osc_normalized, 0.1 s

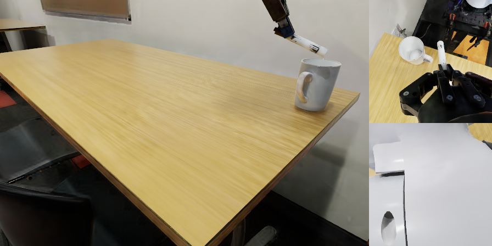R 494 -120 206, -51 -15 -85, -29 96 1, 16. Camera 287 444 276, 59 -65 -47, -74 -67 -1

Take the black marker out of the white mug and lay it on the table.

[0.001, 0.074, -0.121, -0.023, 0.100, 0.056, 1.00]
